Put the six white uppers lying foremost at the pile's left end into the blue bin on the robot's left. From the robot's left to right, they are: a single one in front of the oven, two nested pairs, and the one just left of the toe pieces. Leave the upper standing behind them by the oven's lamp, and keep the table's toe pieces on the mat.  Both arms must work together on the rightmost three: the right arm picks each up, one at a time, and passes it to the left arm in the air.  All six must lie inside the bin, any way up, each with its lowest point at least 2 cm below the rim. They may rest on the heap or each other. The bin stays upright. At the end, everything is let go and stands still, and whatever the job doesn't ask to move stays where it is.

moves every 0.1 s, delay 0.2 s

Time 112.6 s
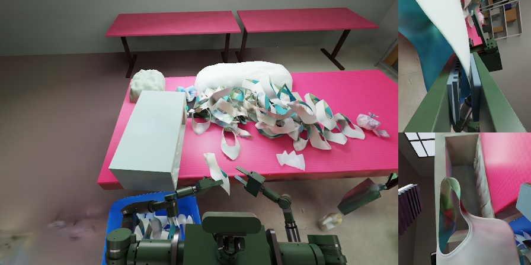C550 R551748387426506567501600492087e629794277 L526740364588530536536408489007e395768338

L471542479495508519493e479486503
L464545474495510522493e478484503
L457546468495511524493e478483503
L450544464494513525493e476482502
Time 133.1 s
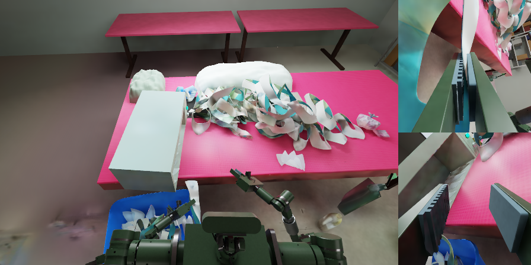C550 R545740385440522577568565534037e631790303 L484772347565537566554416494004e365772269

L471507457500500512496e476460455
L477503462500501510496e479462465
L482500470500502508496e483466474
L487499478500502506496e488474482
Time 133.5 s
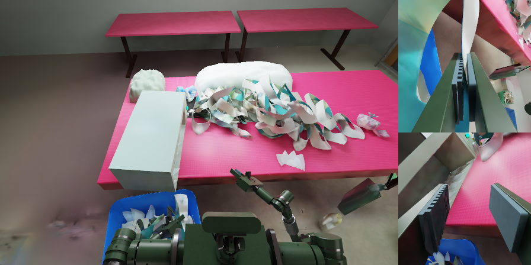C550 R545740385440522577568565534037e631790303 L470775327557548567569428492004e354757248

L493499487500501504496e493485491
L498500495e498495497
hold
hold
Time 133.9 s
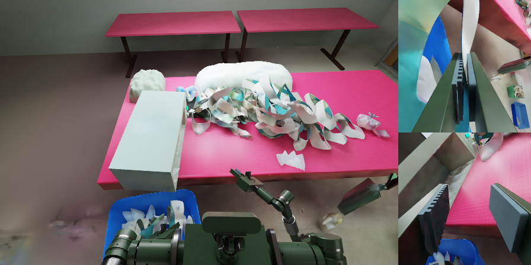C550 R545740385440522577568565534037e631790303 L467775322556551566572432491004e350750243

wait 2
L495517500498499502496e498497500
L483553498494496506496e496493499
L470578496491493509496e495491498
L472562497493494508496e497494498
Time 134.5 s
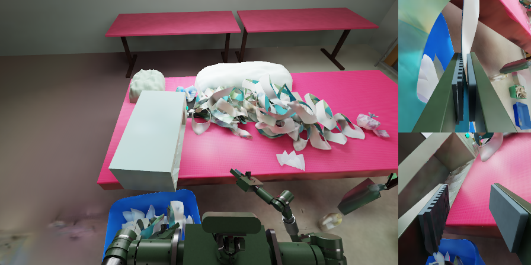C550 R545740385440522577568565534037e631790303 L464785322552555565575434496004e350749243

L487525499497498504496e499498499
L498504500
hold
hold
